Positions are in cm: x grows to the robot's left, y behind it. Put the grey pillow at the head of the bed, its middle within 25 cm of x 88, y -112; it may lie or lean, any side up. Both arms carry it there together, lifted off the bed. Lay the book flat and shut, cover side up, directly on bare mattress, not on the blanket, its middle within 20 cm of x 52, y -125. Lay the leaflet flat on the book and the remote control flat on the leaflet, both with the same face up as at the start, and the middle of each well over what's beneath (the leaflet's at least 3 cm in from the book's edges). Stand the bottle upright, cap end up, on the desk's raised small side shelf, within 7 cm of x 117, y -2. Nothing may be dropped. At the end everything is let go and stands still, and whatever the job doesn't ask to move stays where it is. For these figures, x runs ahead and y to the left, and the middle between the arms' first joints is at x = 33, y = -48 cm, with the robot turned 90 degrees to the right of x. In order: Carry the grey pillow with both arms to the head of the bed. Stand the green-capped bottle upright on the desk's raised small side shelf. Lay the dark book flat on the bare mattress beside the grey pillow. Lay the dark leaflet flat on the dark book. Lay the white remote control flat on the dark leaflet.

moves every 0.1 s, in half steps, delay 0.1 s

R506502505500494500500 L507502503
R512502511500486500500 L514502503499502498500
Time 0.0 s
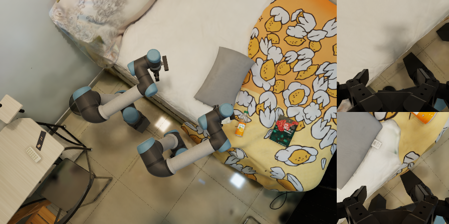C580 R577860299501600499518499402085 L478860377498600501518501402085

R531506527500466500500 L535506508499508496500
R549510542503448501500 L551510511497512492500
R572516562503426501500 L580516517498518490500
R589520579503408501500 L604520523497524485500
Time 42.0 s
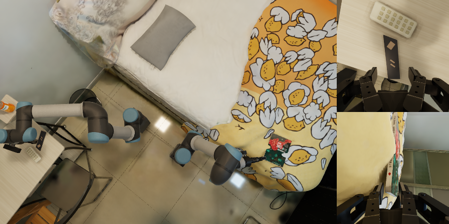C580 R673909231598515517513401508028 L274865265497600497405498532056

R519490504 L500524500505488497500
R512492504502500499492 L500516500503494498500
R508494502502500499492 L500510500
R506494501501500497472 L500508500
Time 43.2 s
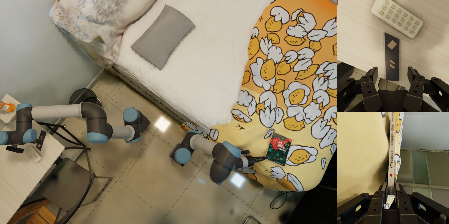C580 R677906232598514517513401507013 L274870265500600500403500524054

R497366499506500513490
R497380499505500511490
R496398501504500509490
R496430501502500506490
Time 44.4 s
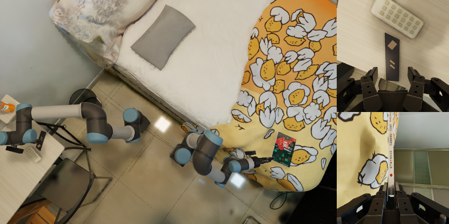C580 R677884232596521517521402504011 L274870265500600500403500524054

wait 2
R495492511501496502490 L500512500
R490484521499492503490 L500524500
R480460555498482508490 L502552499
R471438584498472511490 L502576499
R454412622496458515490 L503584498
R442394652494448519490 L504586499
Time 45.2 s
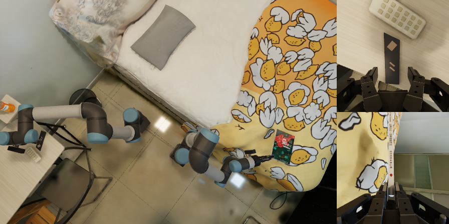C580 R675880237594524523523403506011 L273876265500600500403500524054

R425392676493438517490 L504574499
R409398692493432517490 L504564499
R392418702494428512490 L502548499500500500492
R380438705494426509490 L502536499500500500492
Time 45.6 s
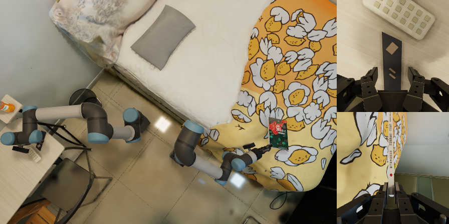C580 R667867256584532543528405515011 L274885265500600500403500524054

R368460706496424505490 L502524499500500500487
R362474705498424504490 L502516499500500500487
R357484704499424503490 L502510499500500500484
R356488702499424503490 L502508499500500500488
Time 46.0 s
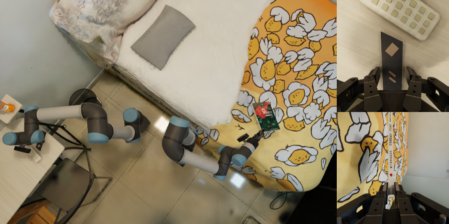C580 R652862281566535566524406526011 L274888265500600500403500524045

R353490702499424503490 L502506499500500500477
R353490702498424501490 L502504499500500500479
R355494701500424500490 L502502499500500500463
R356496702500424500490 L502502499500500500465
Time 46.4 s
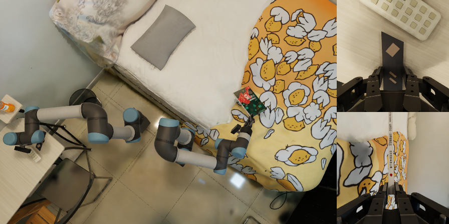C580 R635861305542537583516407533011 L274888265500600500403500524035

R360502705501424502490 L502488499499500498465
R364510707501426502490 L502474499499500498465
R369520708501428502490 L514444503
R375528709502430503490 L523418506
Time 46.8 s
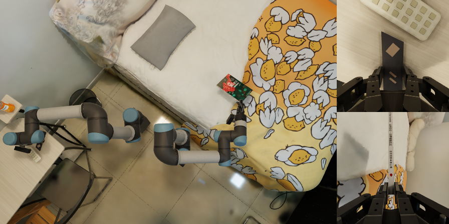C580 R619861330514537592505407537011 L274888265500600500403500524035

R381540711502432503490 L545396515
R388548714504434502490 L564380522
R397558716504436502490 L563392524
R402568717505438504490 L559408522
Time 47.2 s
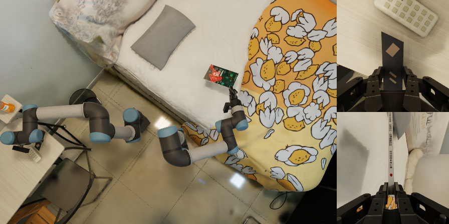C580 R604865355487536592495407536011 L279877266501600500403501524035

R409576716507440503490 L540436516
R414580716507442503490 L525458512
R417582711507444503490 L513474508
R420584707507446503490 L505482507
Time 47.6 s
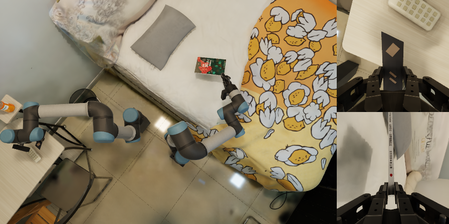C580 R594873380464534587487406532011 L284869268501600500403501524035

R431580677505454504490 L502488506
R441576650505462504490 L501490504
R458578605502474503490 L499494503
R474580567502482503490
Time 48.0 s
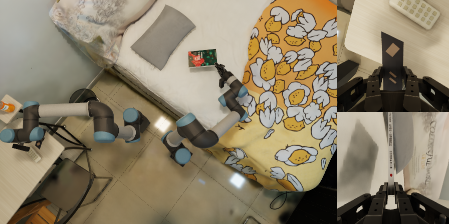C580 R585882402447532579482405526011 L285868268501600500403501524035

R485576537501490502490
R492570520
R497564509498498501517
R499560503496500498517
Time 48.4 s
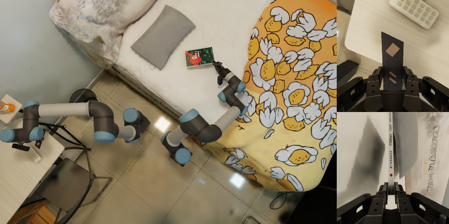C580 R583890408443531576481405525011 L285867268500600500403500524035

R502564496484500491521
R506570491477500484521
R506570488473500482517
R506564488472500481506
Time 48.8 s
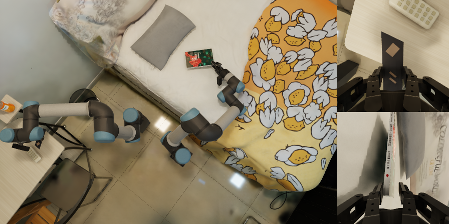C580 R583897408444537574478407529030 L285867268500600500403500524035

R505546489478500486500
R503530493486500490500
R502516496492500496500
R501508497
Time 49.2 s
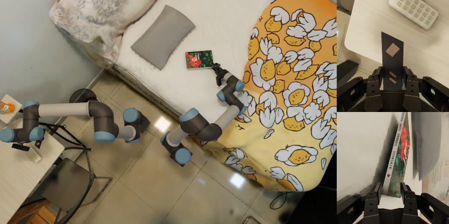C580 R584903407447547571472412537034 L285867268500600500403500524035

hold
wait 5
R507498493 L509498513
R513498484 L517496527500502500490
R523498470 L541490566500506500490
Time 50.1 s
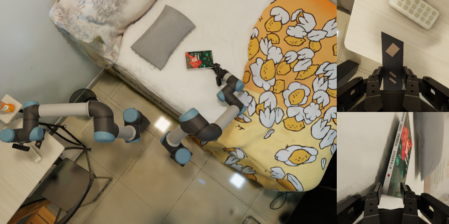C580 R584904407447548570471412539034 L285868269501600500403501524035

R532496458 L562484603501512502490
R538496449 L589478645501516502490
R540494445 L609474675501520502490
R544482440 L623472697501524502490
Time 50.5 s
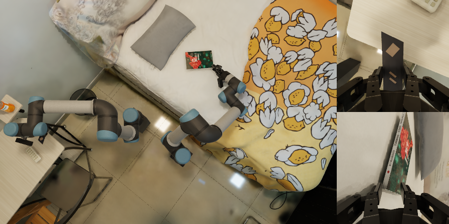C580 R587903404447548570471412539034 L290867277501600500404501527035

R546472436 L632470708501524502490
R557442421 L637470714500526500490
R568416409 L639470715500526500490
R572390387497506499500 L646472713500526500490
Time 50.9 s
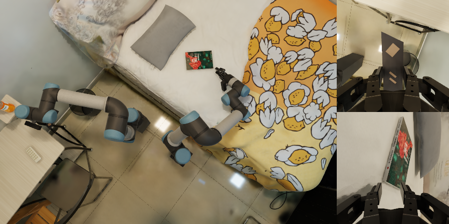C580 R593900395447548570471412539034 L306863303501600500407500537035

R573374367497510499500 L649472711500528500490
R558370345493522497520 L657474705501528502490
R544374328492530496520 L662476702501528502490
R530380316489540495536 L671478693501530502490
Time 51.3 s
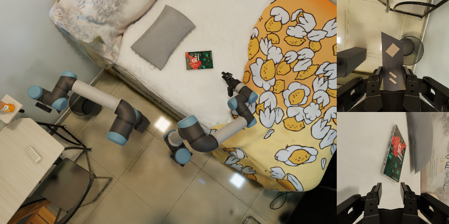C580 R601885380450549571472413541034 L323860329501600500412501547035

R517390308488544494536 L676480687500530500490
R510404318487544495536 L685482678500532500490
R505416331488544496527 L690484672500532500490
R501436365491536497520 L697486665500534500490
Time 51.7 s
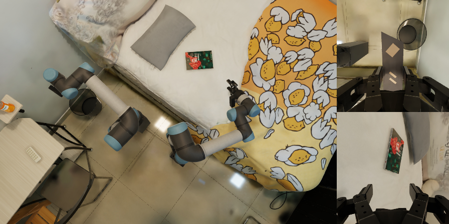C580 R604871358464554576477416549067 L343858352500600500419500558035

R501454397493528497515 L703488659500534500490
R499472432494518499506 L710492649500536500490
R501488460497510499500 L716492642500536500490
R501496477498506501500 L721496632500536500490
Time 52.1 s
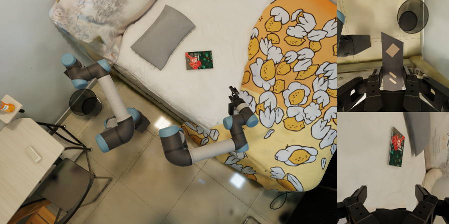C580 R604864345474557578482418554084 L367857372500600500427500569035

R502502489 L724498627500536500490
R503504493 L730502618500536500490
R502506496 L733504611500536500490
R501506497 L737510603500536500490
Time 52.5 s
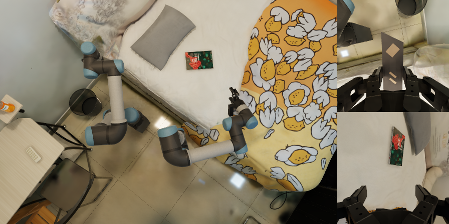C580 R604863343476557578483418554085 L393857388500600499439501579035

R502504499 L740512596500536500490
L743516590503534501490
L745520583503532501490
L748524576502530499490
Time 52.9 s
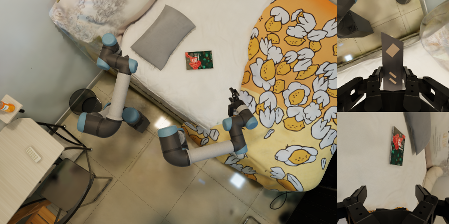C580 R604863343476557578484418555085 L421859401500600499451501587035

L750528570502530499490
L751534560502528499490
L753538553502528499490
L754542543502526499490
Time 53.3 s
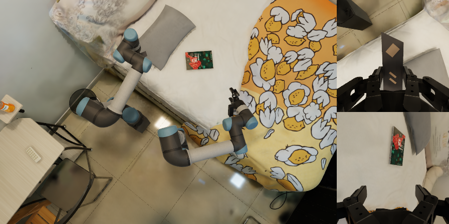C580 R604863343476557578484418555085 L450863410500600499462500592035

L755546537502526499490
L755550530502524499490
L754552526502524499490
L755554523502522499490
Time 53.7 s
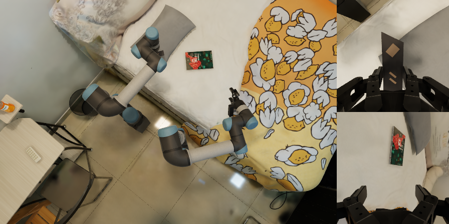C580 R604864343476557578484418555085 L480869415499600500472500596035

L753554521500522500490
L753556521500522500490
L755556520500522500490
L755556520502522499490
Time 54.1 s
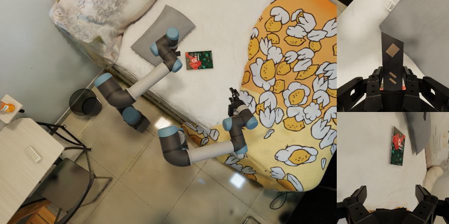C580 R604863343476557578484418555085 L510876418499600499481500598035

L755556520501522497490
L741552518501520497490
L727550518501520497490
L684540513502516499490
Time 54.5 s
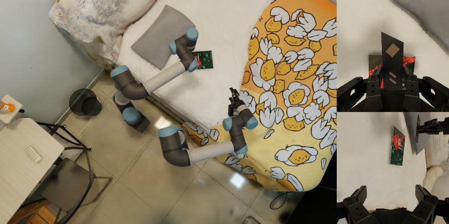C580 R604863343476557578484418555085 L539883421499600500490500599035

L645530509502512499490
L597518503500508500490
L559510501
L533502499
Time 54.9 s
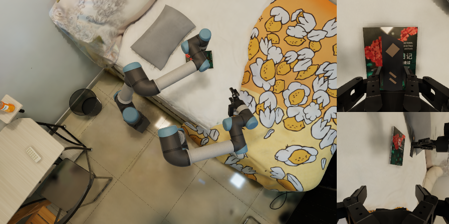C580 R604863343476557578484418555085 L557887423499600500495500600035

L518500497
L512496496
L508496494
L507496495
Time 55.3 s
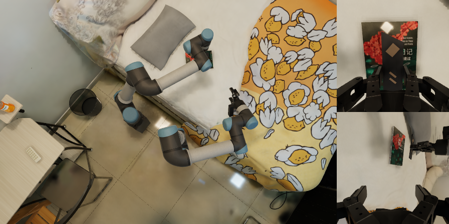C580 R604863343476557578484418555085 L560888423499600500495500600035

L505496497
hold
hold
hold
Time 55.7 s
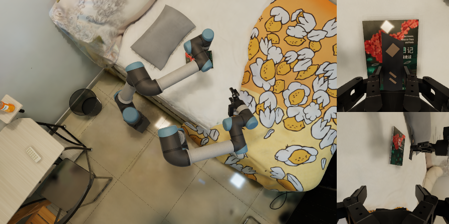C580 R604863343476557578483418555085 L561887422499600500496500600035

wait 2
L497514499
L497524499
L496556498501498497490
L495582496499496496490
L494594495499496496490
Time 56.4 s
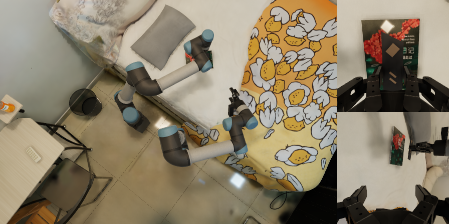C580 R604863343476557578483418555085 L561890422500600500496500600035

L494598495499496496490
L493586497
L494572499
L494554499
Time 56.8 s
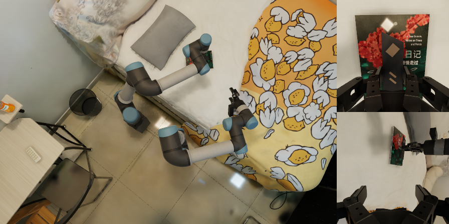C580 R604863343476557578483418555085 L561902421501600499495501600035

L496542501
L496530501
L497520502
L497514502500500500514
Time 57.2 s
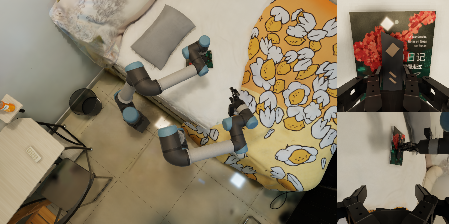C580 R604863343476557578483418555085 L561907421502600499494501600035

L497510502500500500511
L495506503500500500517
L494506502500500500517
L494492502500500500517
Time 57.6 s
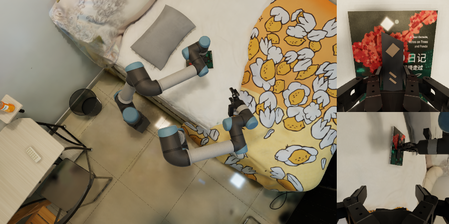C580 R604863343476557578483418555085 L561908421502600500494501600035

L497476502500498500505
L494444499500500500505
L492414496
L485386489500500500506
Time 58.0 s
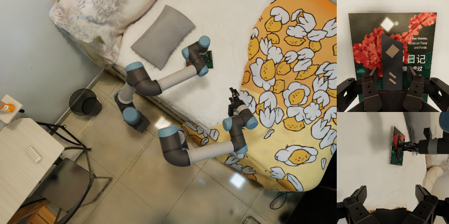C580 R604863343476557578483418555085 L560907421502600499494501600052

L477368482500500500506
L476378480502500499507
L477394482501500497506
L485424486
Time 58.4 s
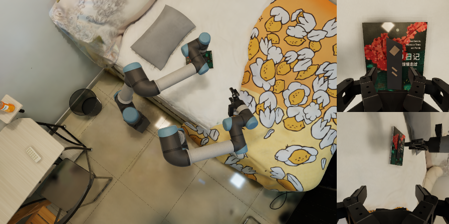C580 R604863343476557578483418555085 L558895420501600499494501600056

L492448491
L497466492
L499478496
L501484497
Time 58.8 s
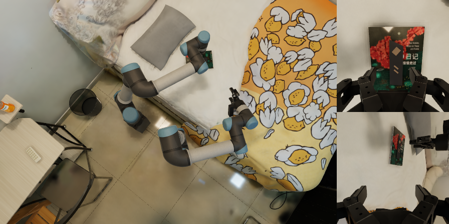C580 R604863343476557578483418555085 L556888419502600499494501600060

L501486497
L501488497
L502490499
L502494499
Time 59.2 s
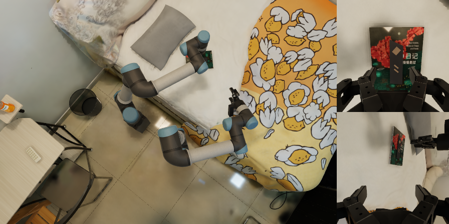C580 R604863343476557578483418555085 L556886419502600499494501600060

hold
hold
hold
hold
